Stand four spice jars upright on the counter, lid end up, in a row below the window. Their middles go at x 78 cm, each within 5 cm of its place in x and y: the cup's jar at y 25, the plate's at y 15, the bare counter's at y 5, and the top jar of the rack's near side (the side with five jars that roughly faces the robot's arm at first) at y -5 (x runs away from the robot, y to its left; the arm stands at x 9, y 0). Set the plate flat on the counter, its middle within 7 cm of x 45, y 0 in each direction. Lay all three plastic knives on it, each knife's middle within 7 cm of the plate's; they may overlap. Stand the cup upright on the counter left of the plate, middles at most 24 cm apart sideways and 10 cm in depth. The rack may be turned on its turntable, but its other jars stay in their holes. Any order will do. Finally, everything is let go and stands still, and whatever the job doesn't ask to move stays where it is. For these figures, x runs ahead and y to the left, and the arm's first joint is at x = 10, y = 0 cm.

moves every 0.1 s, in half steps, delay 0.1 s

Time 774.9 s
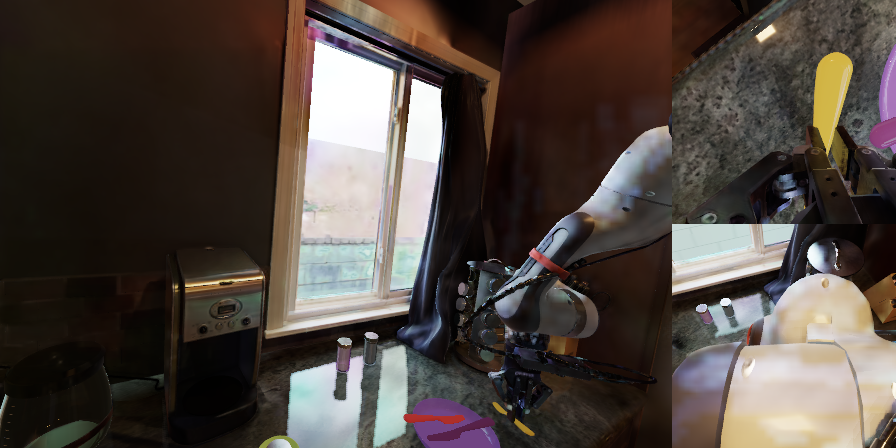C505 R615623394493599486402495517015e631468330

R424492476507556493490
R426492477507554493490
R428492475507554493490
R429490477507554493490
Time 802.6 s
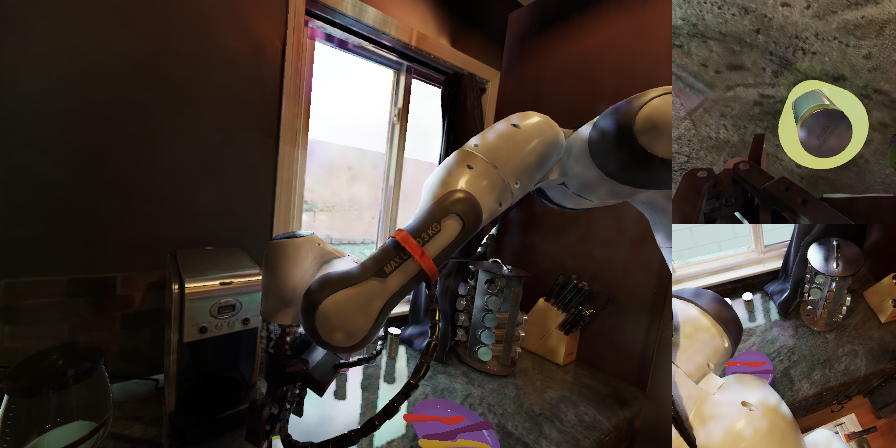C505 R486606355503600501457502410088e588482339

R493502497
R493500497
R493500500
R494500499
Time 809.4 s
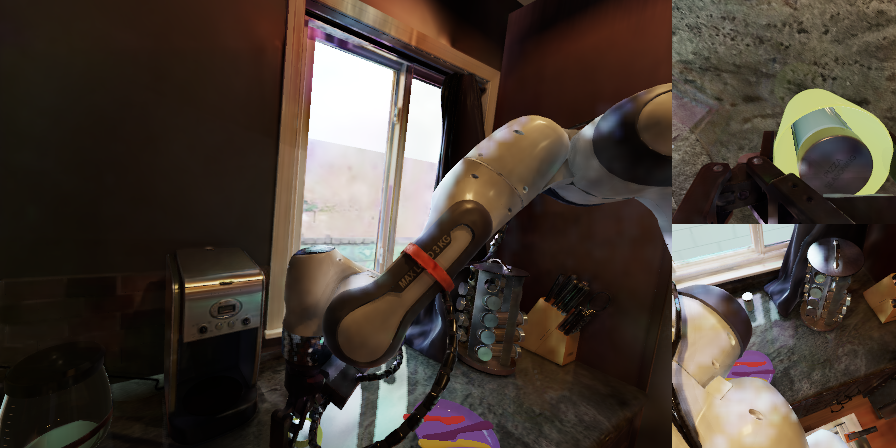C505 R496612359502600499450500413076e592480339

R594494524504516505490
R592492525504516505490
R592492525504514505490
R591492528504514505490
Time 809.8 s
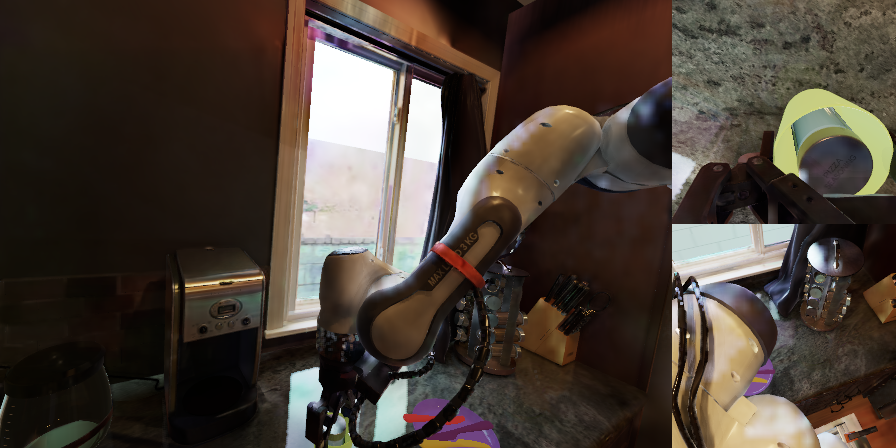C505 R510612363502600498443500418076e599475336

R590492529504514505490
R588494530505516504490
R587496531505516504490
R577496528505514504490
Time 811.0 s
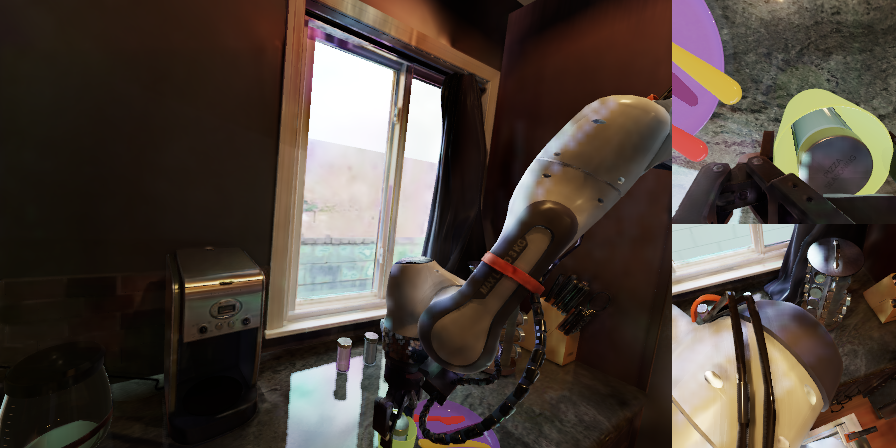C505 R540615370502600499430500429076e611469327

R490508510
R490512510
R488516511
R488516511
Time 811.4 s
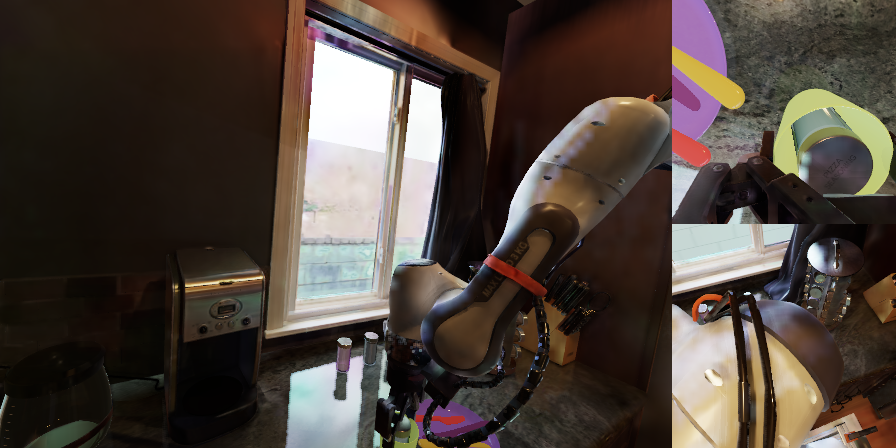C505 R541616370502600499429500429076e611469327

R485514511
R484512512
R484510512
R484508512
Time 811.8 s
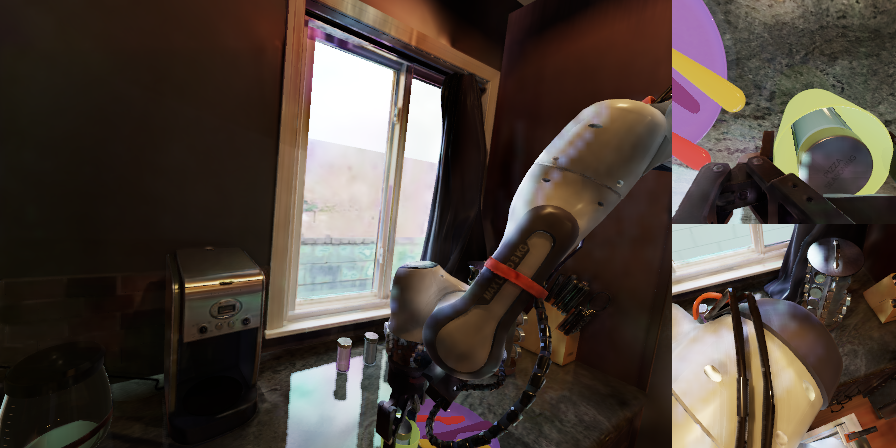C505 R541617370501600499429500429076e611469328

R484508512
R484508509
R486506505
R488502504
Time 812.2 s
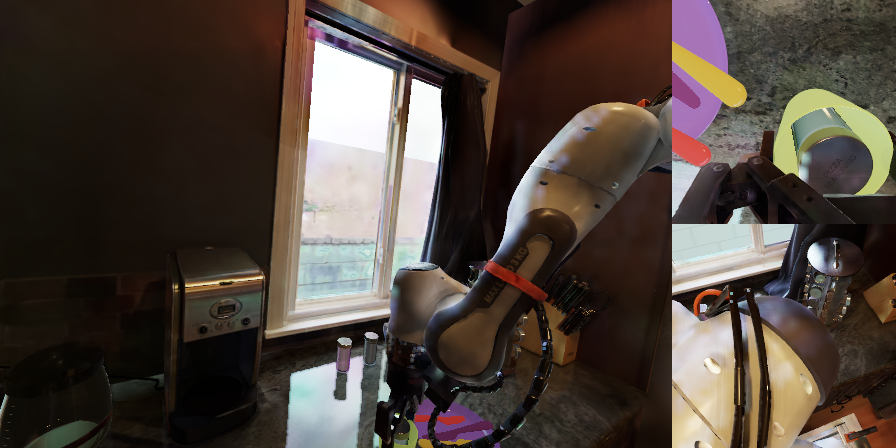C505 R540618371500600500430500429076e610470329

R491498501500500500514
R493496500500500500512
R498496497500500500512
R500498497499500498506
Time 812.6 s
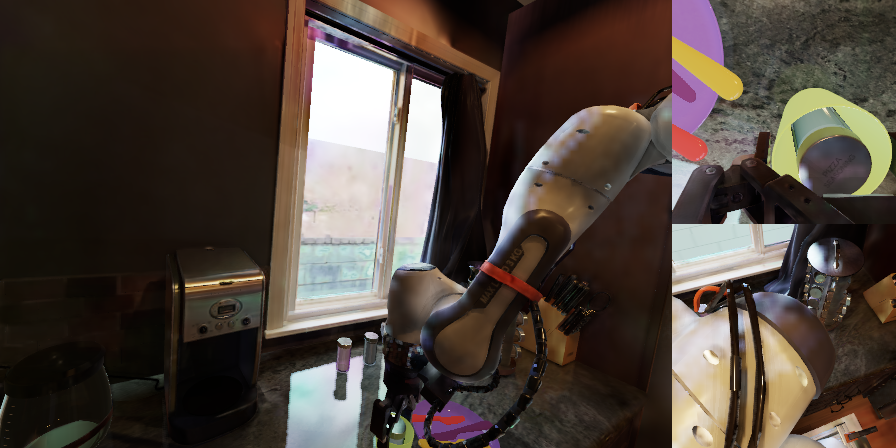C505 R539618372500600500429500429085e610470330

R505500494
R506502495
R506502495
R506502495
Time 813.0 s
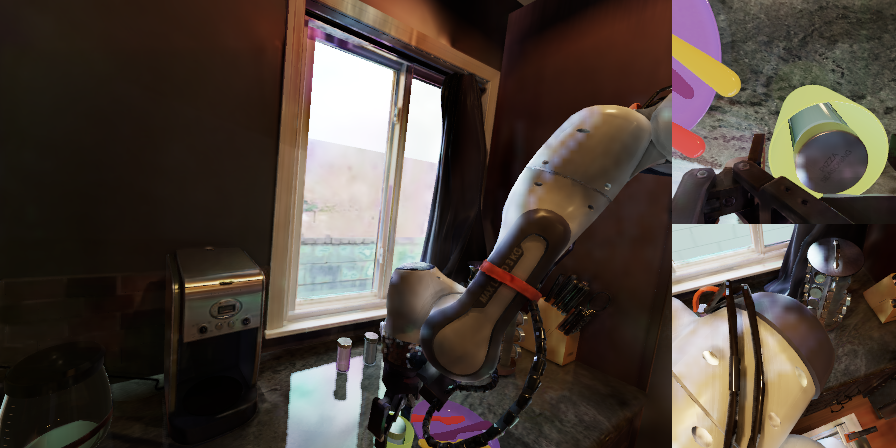C505 R538618372500600500430500429088e610470330

R505500496
R503500498
hold
hold
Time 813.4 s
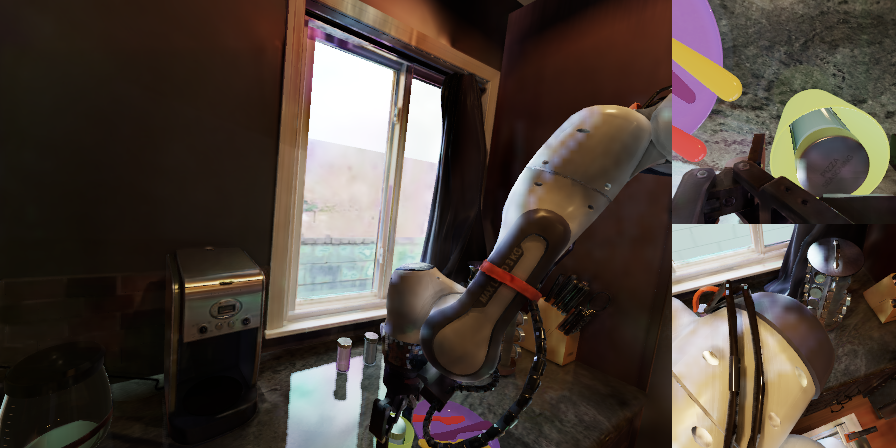C505 R539618372501600500430500429088e610470330

hold
R500474503
R499450506
R499450506
R501458504
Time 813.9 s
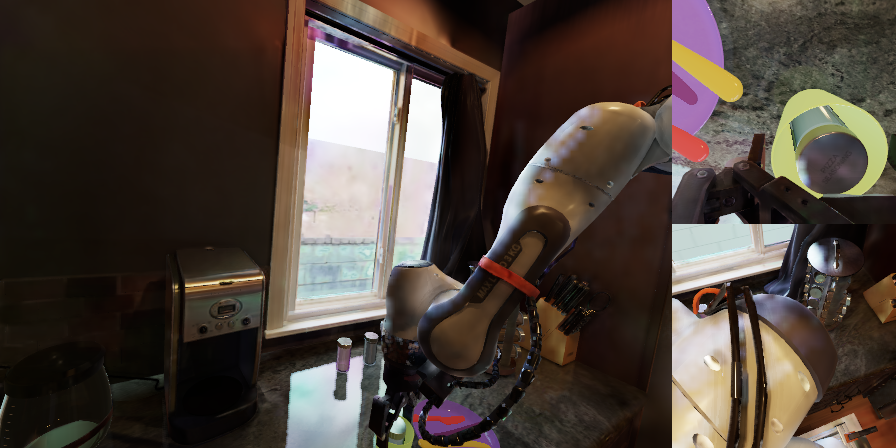C505 R539616372501600499428500430088e610470329

R503474500
R503488498
R503494498
R503496498
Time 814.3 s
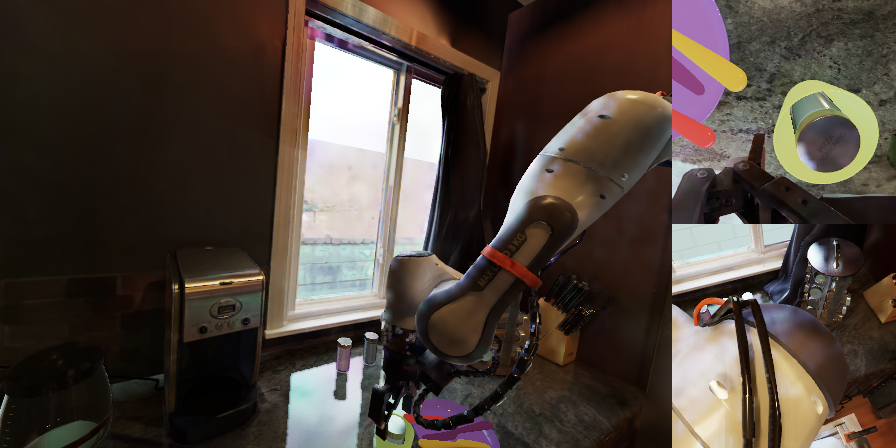C505 R538613373501600500428500430088e612469326

R503496498
R504496499
R504496499
R504498499
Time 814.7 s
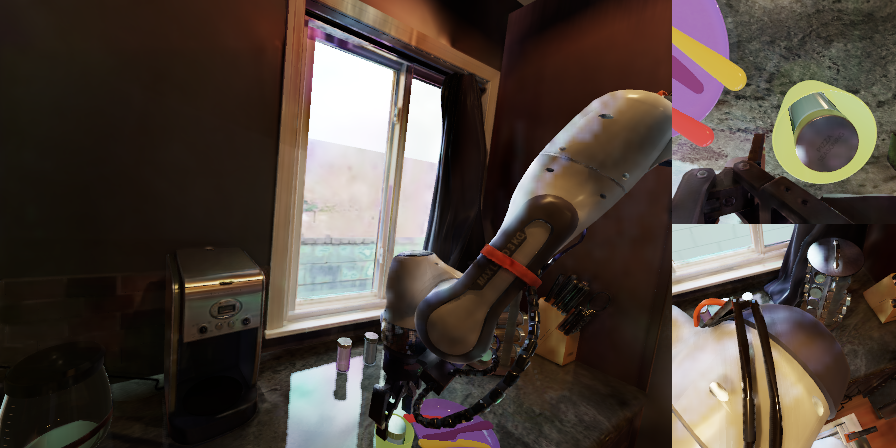C505 R538612372500600499429500429088e612469326

R504498499
hold
hold
hold
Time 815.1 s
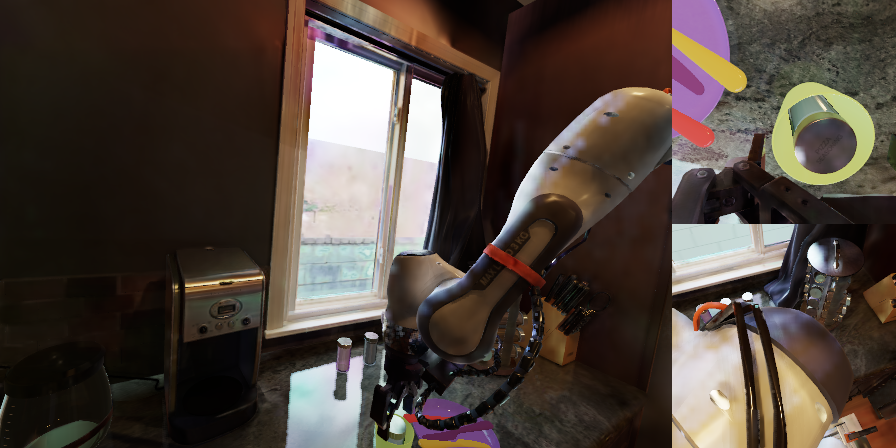C505 R539612372501600500430500429088e613469325

hold
hold
hold
hold
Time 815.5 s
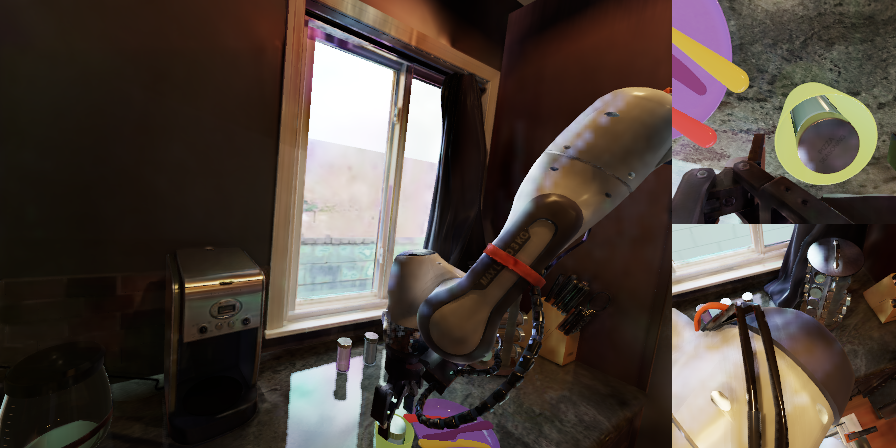C505 R539612372501600500429500429088e613469325

hold
R498502501500500500460
R498502501500500500460
R498502501500500500460
R498502501500500500460
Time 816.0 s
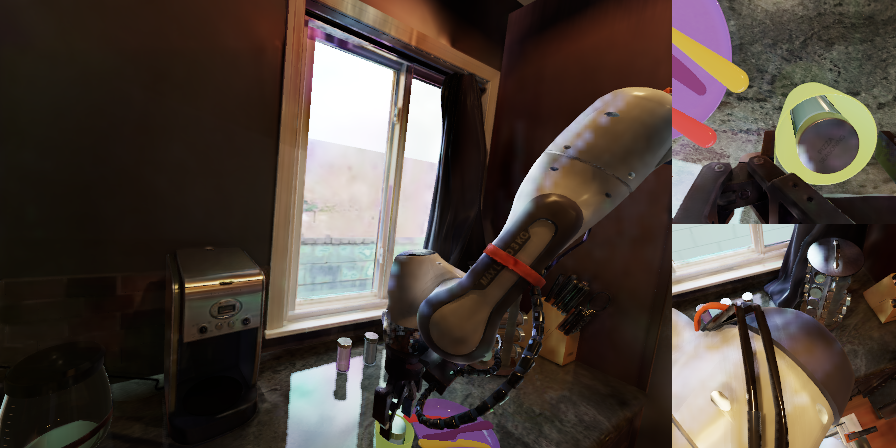C505 R539612372501600500429500429070e613469325

R498502501500500500460
R498502501500500500460
R498502501500500500460
R498502501500500500460
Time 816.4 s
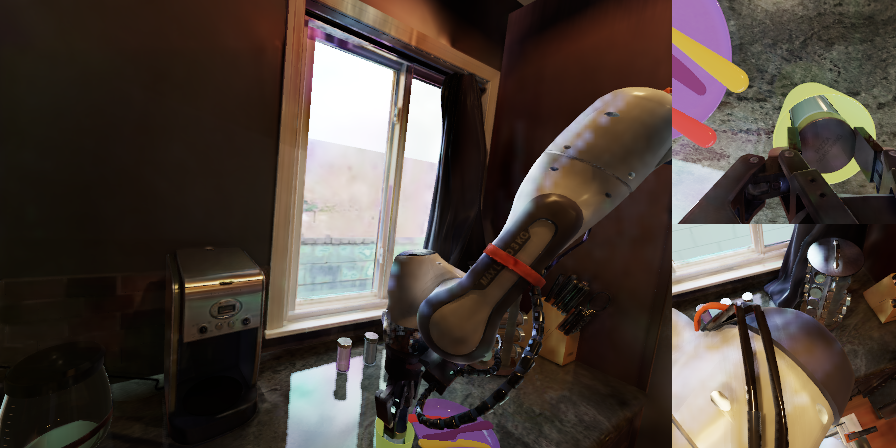C505 R539612372501600500429500429044e613469325

R498502501500500500460
R498502501500500500460
R498466501
R498430501
R498392501
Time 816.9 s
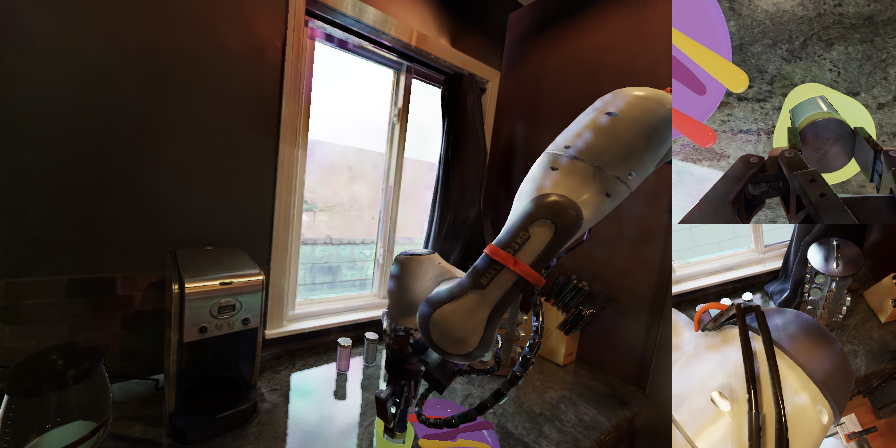C505 R539611372501600499429500429044e614468324

R497360502
R499352498
R499358496
R500400490
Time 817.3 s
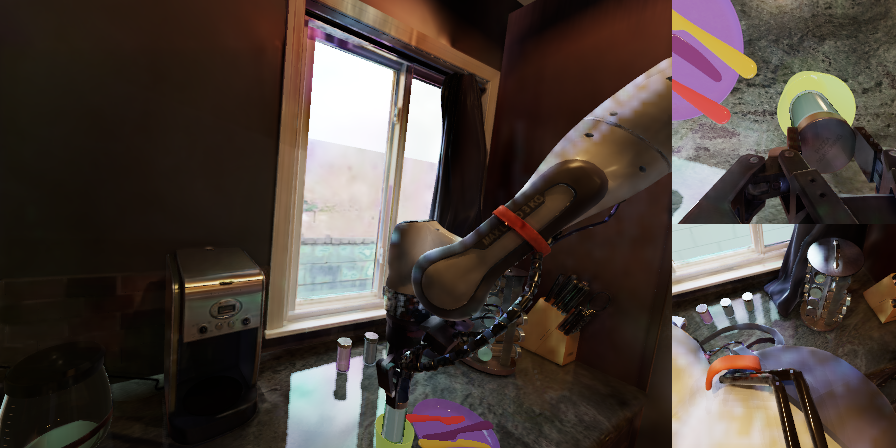C505 R539595374502600499429501429044e620467315

R500440490
R499472491
R497488492
R497492492
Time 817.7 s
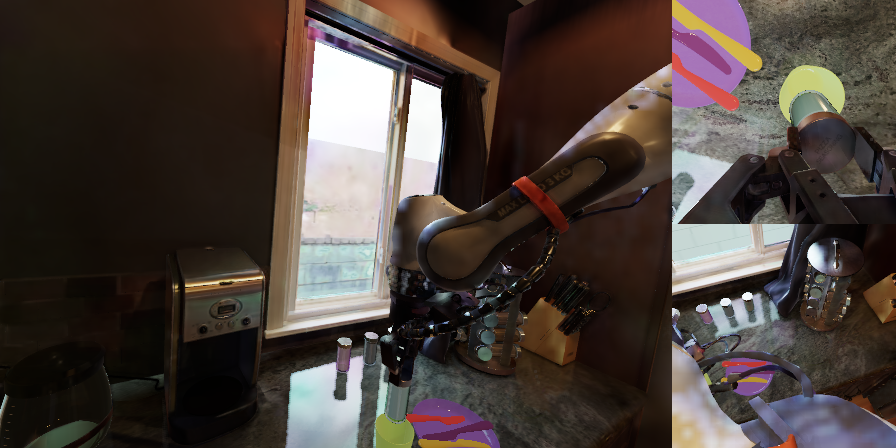C505 R539586373501600501429502429044e624466308

R497492492
R495492494
R496492495
R499492498
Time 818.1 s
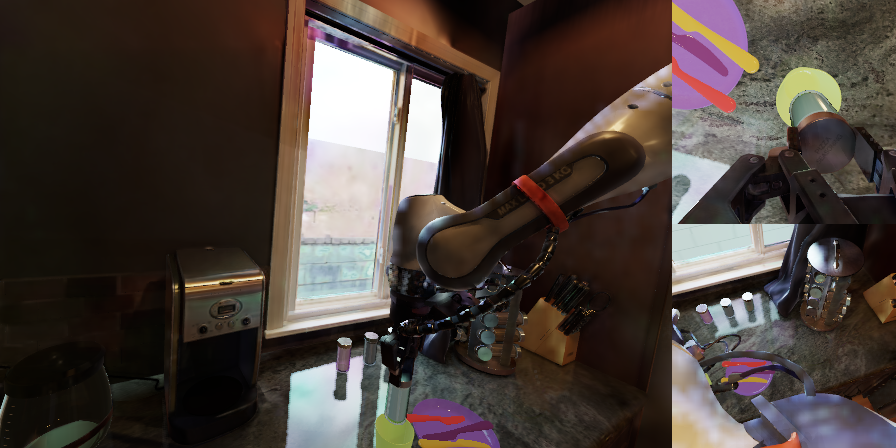C505 R539586372501600500429500429044e625466308

R498492501
R498494501
R498496501
hold
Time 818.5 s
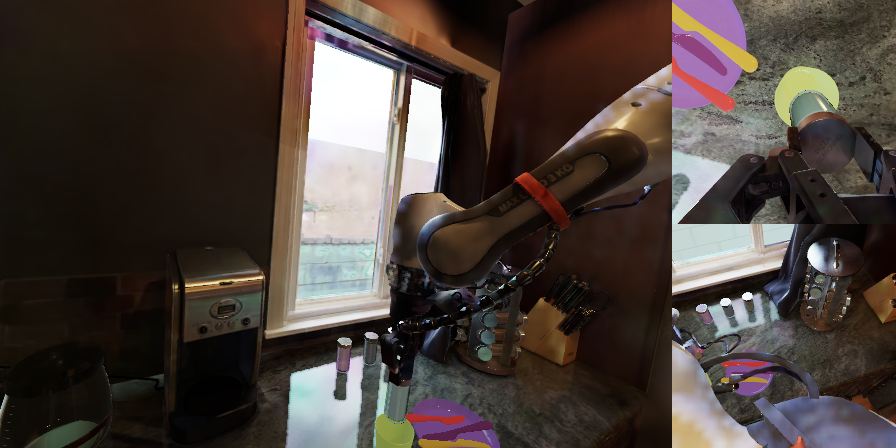C505 R539585372500600500430500429044e625466308

hold
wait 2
R490470517
R482440533
R466446556
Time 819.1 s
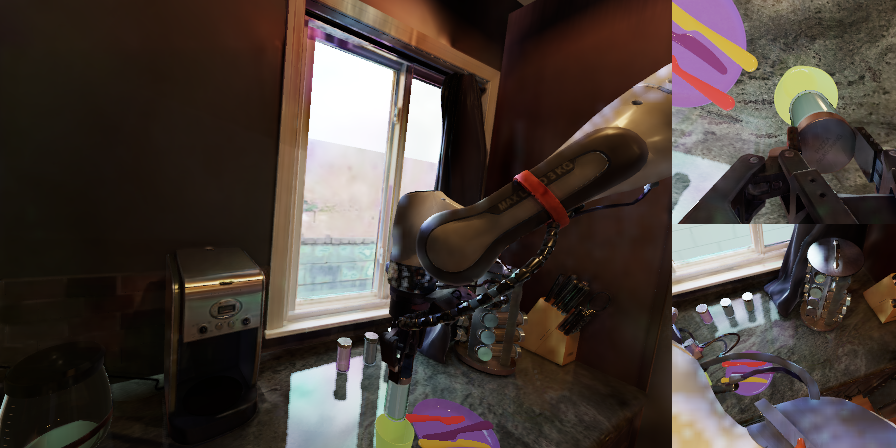C505 R538583373501600500429500429044e625466308

R457466573
R452504581
R447534587
R444556590499502496490
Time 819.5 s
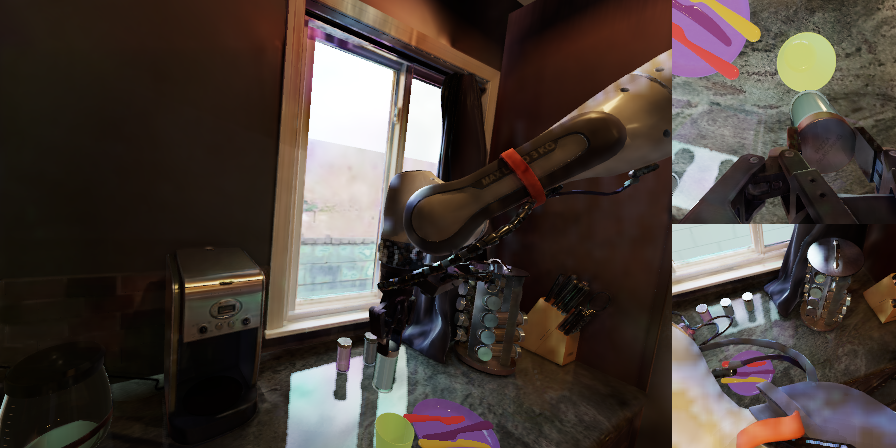C505 R533576380499600501430499429044e623466312

R439564590
R435566591
R432564591502506499490
R432562591502506499490
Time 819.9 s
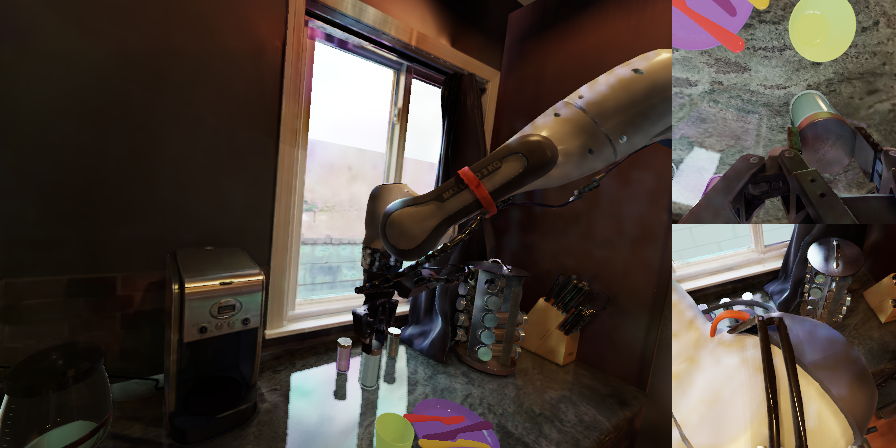C505 R526582391500600499430500429044e615468325

R431562589503508500490
R431562589501508502490
R433562588501506502490
R433564588503506500490
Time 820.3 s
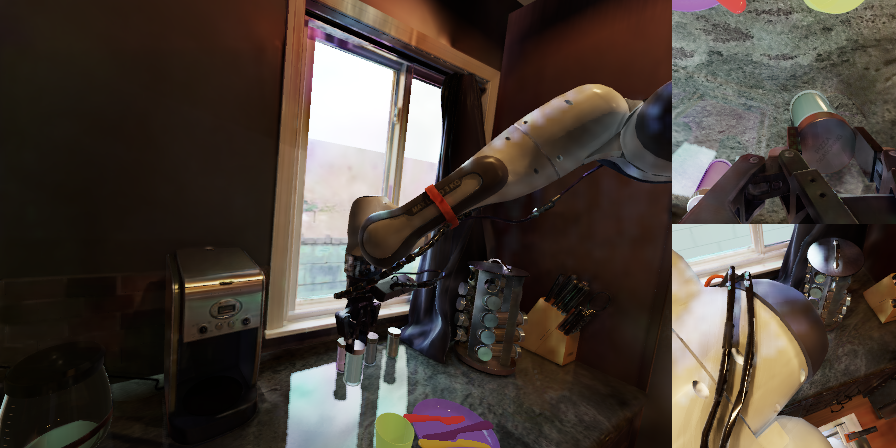C505 R519589401501600499429500430044e607473337

R433564588503506500490
R431564586503506500490
R430564585503506500490
R432564583503506500490
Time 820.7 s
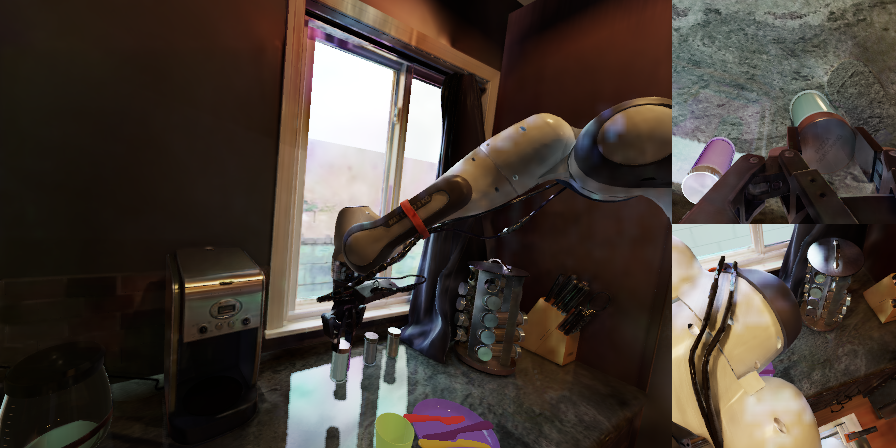C505 R511595412500600499428499430044e600480348

R434564582502506499490
R438564582502506499490
R444560577502506496490
R455552564502506496490
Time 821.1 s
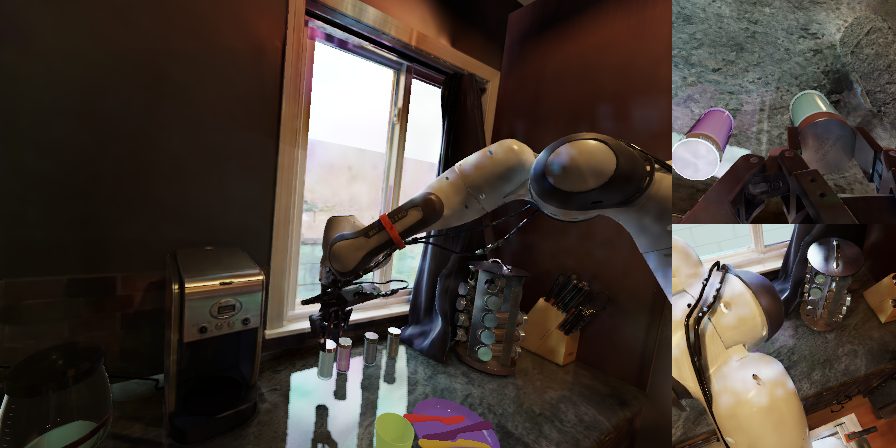C505 R503602423499600499428498431044e593489357

R461546555502504496490
R466540549
R471536545
R478532541
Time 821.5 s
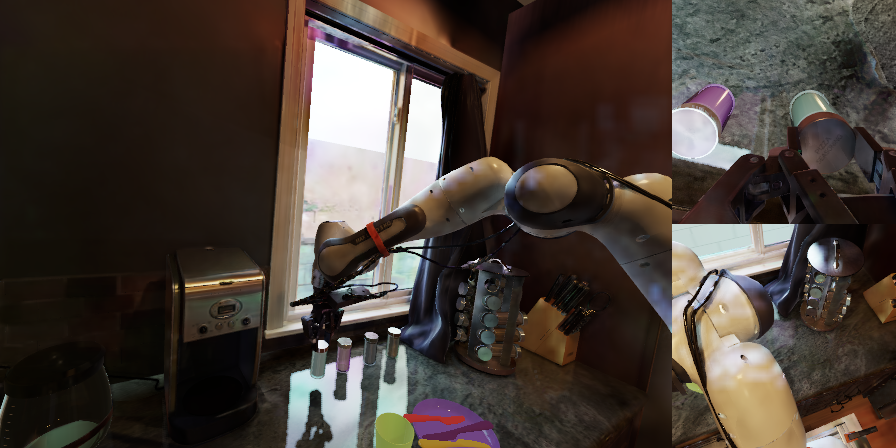C505 R498606429499600498427498432044e589497362

R481532536
R485530531
R489532525
R491534521
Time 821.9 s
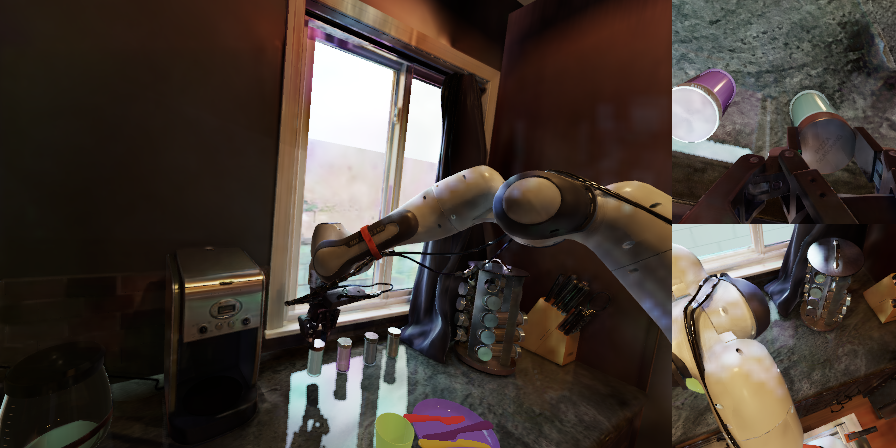C505 R496608433499600498426498432044e586501364

R494536519
R494534516
R496530515
R497526512
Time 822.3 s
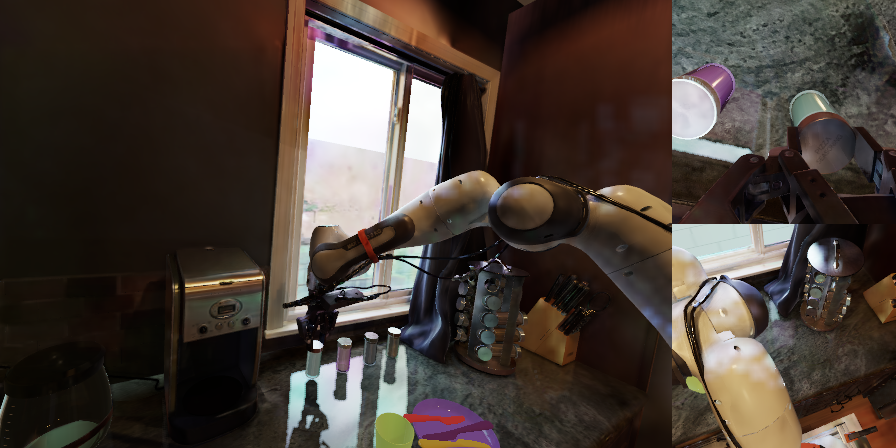C505 R495610434499600498426498432044e585503365

R498522511
R500520510
R503520510
R501518509
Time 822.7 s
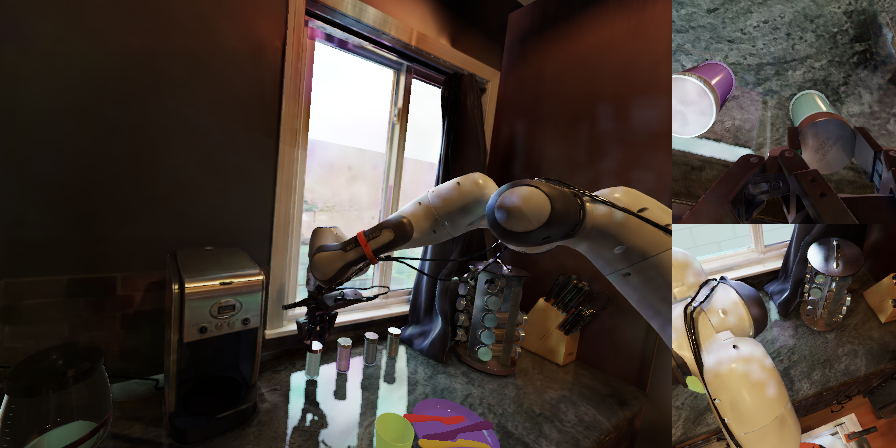C505 R495611435500600499427499432044e585504366

R499514506
R498508504
R500506500500504500524
R502504499500502500524
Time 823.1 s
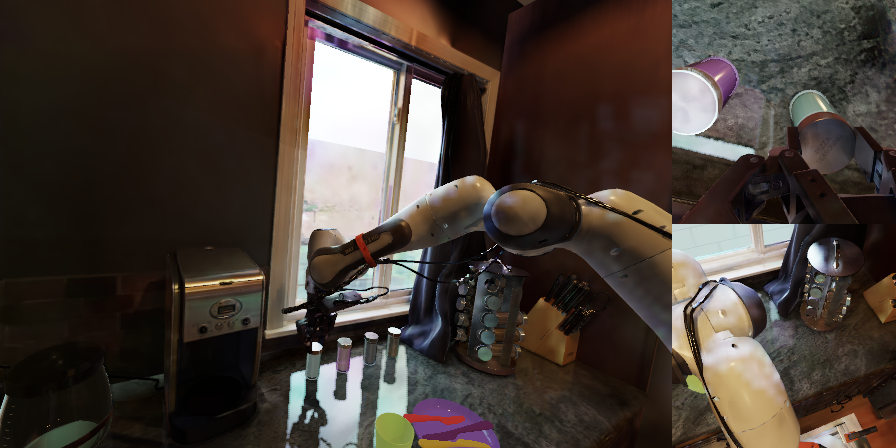C505 R495612436500600500427500432044e584506366

R502504499500502500524
R500504497500502500517
R499500498500500500508
hold
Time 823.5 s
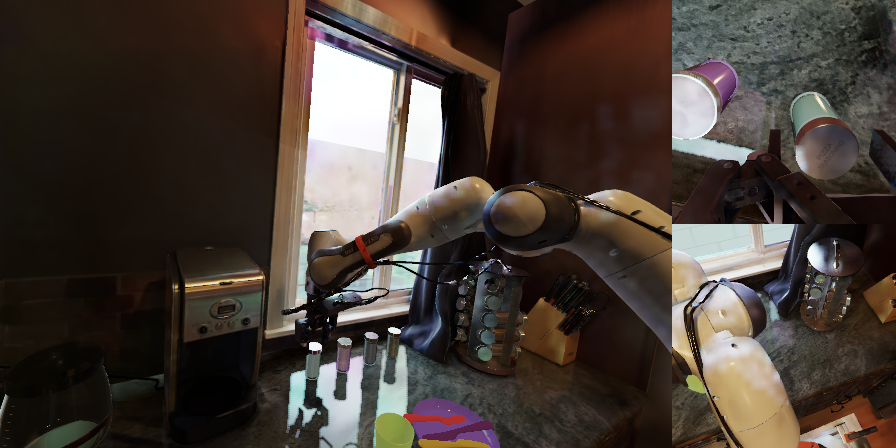C505 R495613436501600499426500433068e584506366

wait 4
R502460499
R502422499
R516390484
R530372463
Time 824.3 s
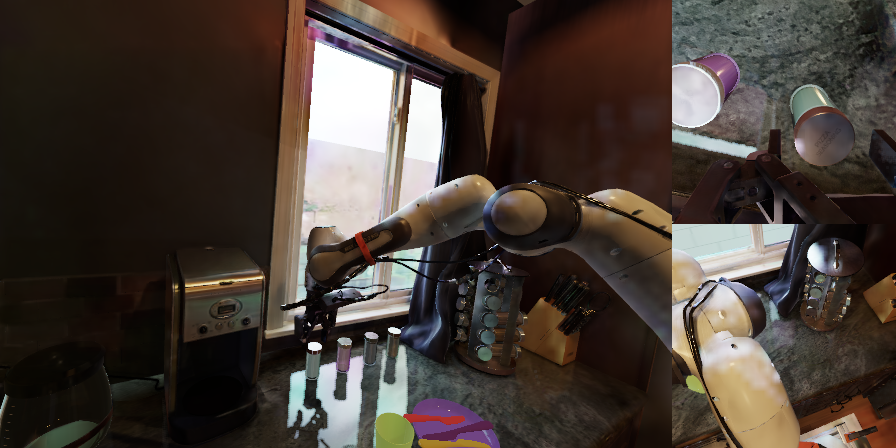C505 R494608437501600501426501433068e585505365

R542382445
R551402431
R559422425
R564434424493500500500
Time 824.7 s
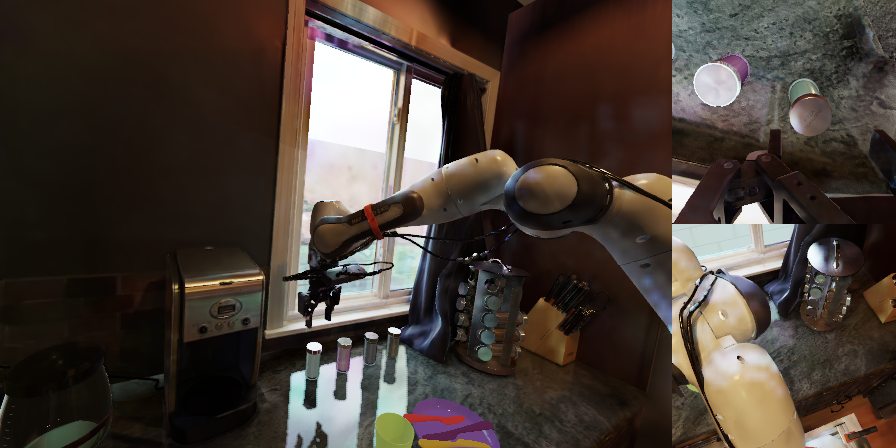C505 R496591434501600503426502432068e589495360

R564440424494502502500
R563442427494500502500
R551460441
R539478455
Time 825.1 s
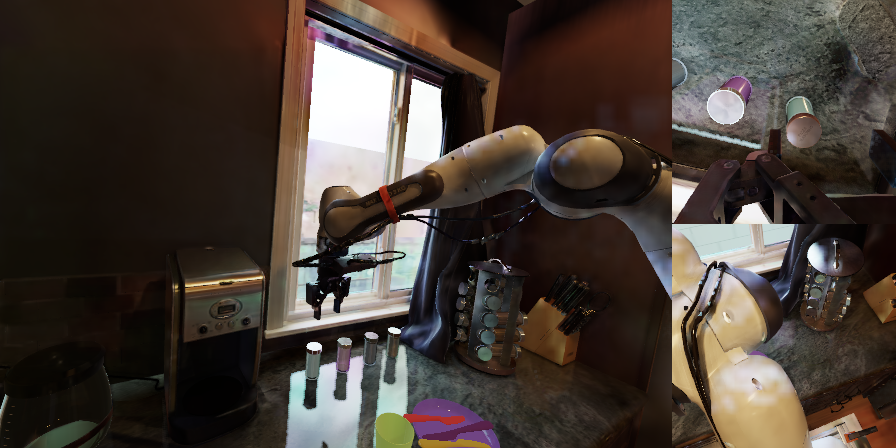C505 R502582427501600502426502433068e594487354

R527494466
R520502473
R513504481
R507502490
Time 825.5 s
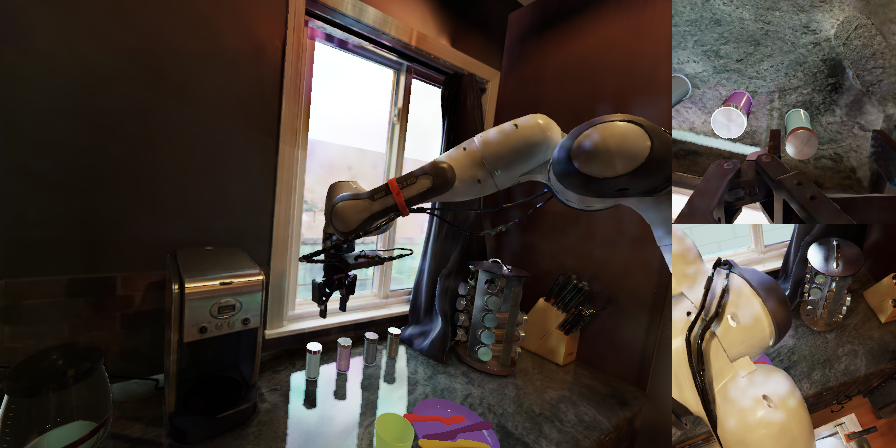C505 R506580423501600500426501433068e598483351

R502500496
hold
R494498502
R494500502
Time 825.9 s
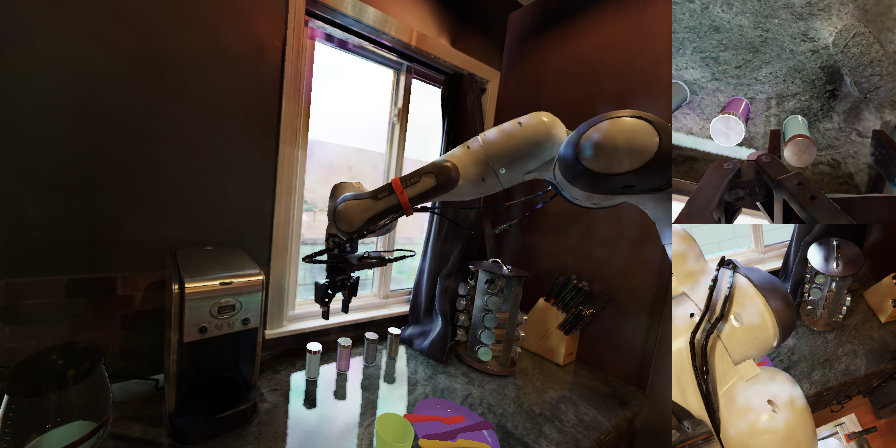C505 R507580422500600500426500432068e599482350

R495500504
R497500502
hold
hold
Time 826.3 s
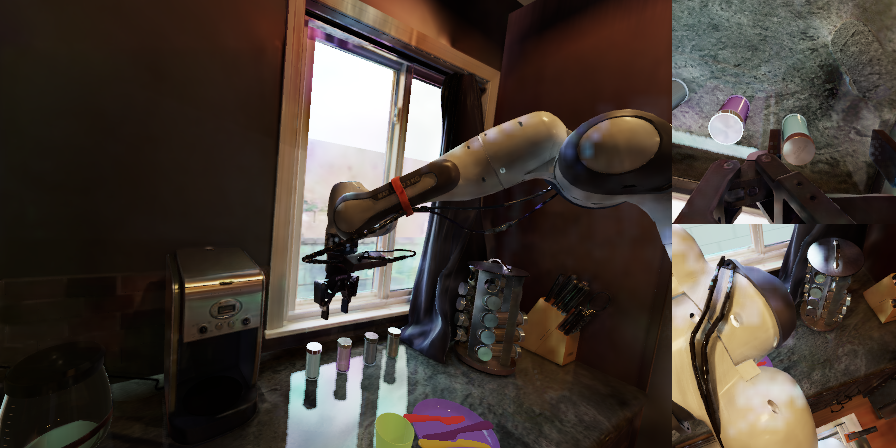C505 R507580422500600500426500432068e599482350

hold
hold
hold
hold
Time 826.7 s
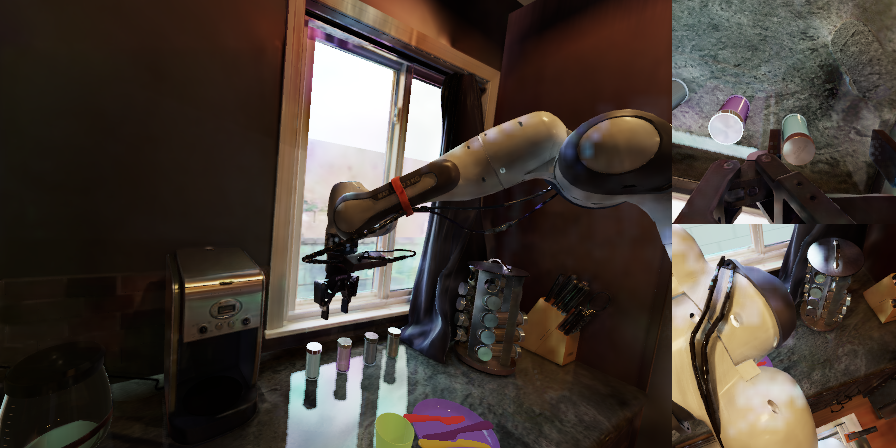C505 R506580422500600500426500432068e599482350

hold
hold
hold
hold
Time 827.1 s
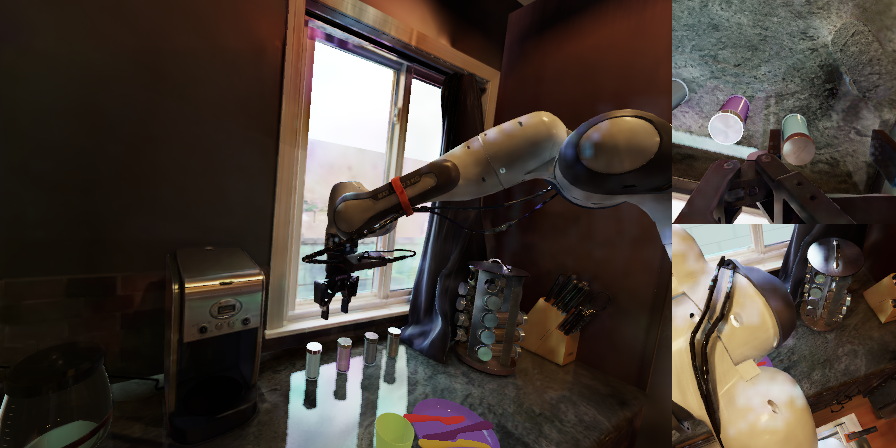C505 R506580422500600500426500432068e599482350

done
